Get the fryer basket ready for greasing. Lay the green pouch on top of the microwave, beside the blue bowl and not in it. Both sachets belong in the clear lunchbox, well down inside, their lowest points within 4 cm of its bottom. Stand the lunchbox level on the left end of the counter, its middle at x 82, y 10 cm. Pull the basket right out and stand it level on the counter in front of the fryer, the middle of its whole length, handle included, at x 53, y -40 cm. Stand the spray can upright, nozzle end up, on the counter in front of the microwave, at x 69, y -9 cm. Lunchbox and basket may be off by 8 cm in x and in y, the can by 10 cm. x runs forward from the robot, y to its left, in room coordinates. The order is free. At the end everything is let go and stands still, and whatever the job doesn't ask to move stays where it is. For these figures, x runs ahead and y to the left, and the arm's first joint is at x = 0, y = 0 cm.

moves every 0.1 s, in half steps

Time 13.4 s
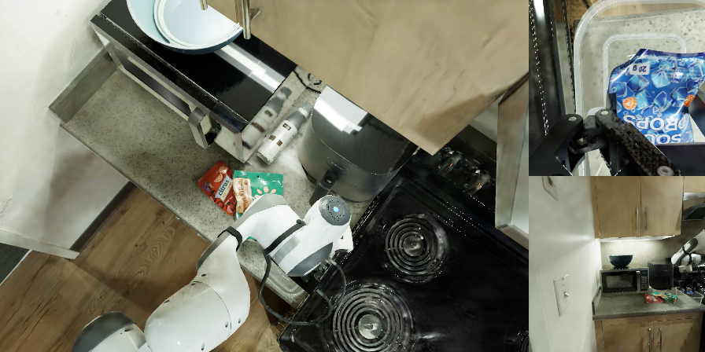C576 R521827275483596478425502566062e449709222

R514536516507494502490
R515534518507494502490
R513534519507496502490
R513534519507496502490
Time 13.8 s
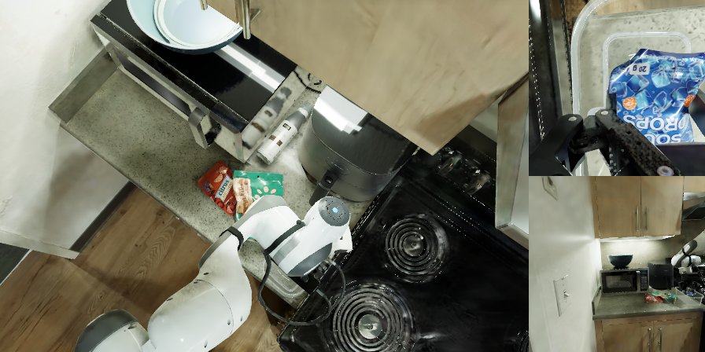C576 R521830275483596477425502566062e450710223

R512534517507496502490
R512528517507496502490
R512522517507496502490
R511516520507496502490
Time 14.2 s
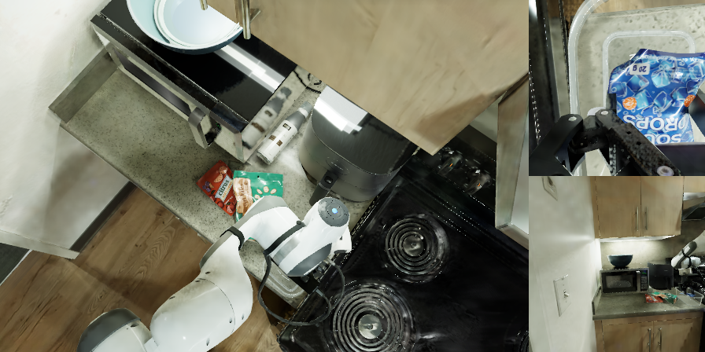C576 R521832275483596477425503566062e450711223

R511514520509496501490
R510514518507496502490
R508514516507496502490
R504512513505498503514
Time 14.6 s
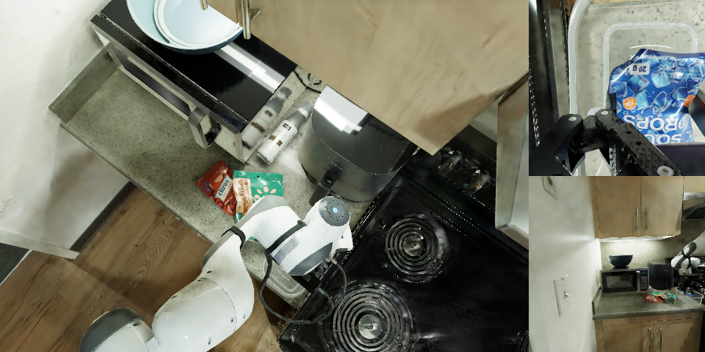C576 R522833277484596478424502564062e451712224

R501506510505500503511
R499502504503500501511
hold
hold
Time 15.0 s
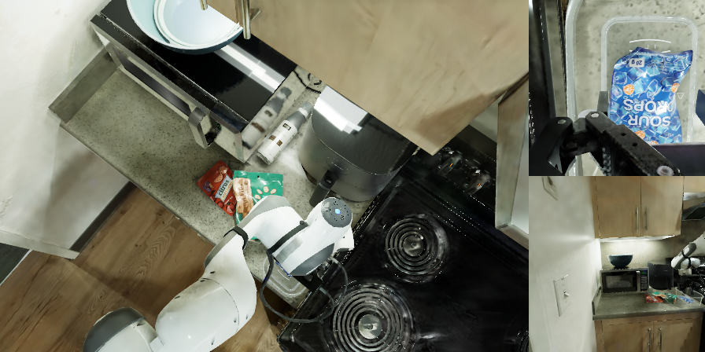C576 R523834278483597480423500564073e452713224

hold
hold
hold
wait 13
R500472500
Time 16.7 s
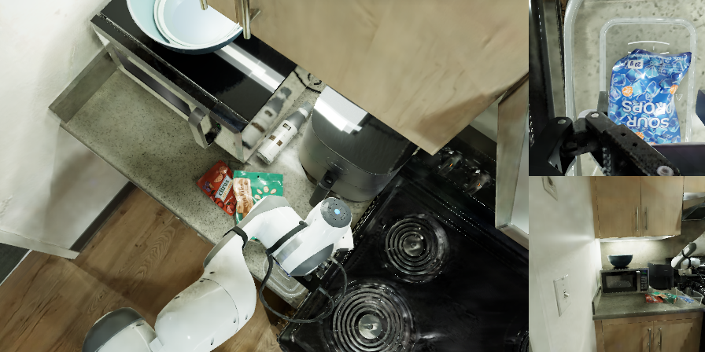C576 R522834277483596480423500564073e451713223

R503448501
R500410500500498500468
R497378497500496500468
R491398486502480499471
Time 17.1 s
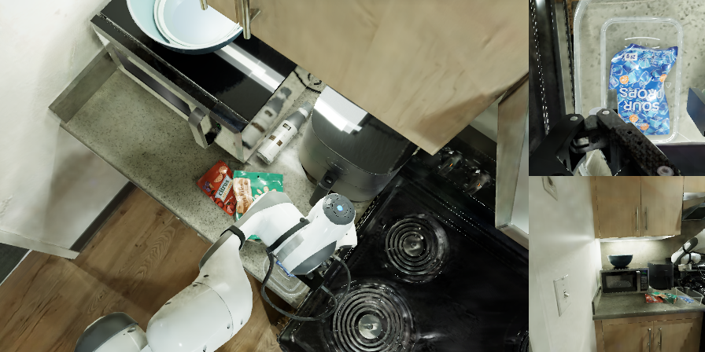C576 R523825279484597482423500564060e450709222

R484428476504464499480
R478468465504452499489
R475496464503448497500
R476508466504446494500
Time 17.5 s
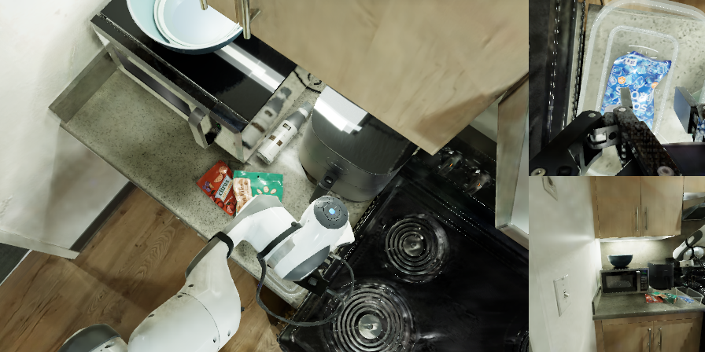C576 R521816276489598483411498546040e445700217

R477508468506444494500
R477502470508444493500
R479498469509444495500
R481494468509444495500
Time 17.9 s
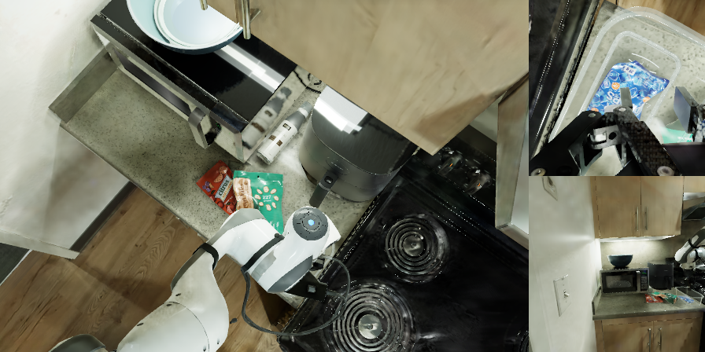C576 R517817273496599485402499520040e441694213

R483494468509444495500
R484496470509444495500
R484496470511444494500
R484496472511444494500
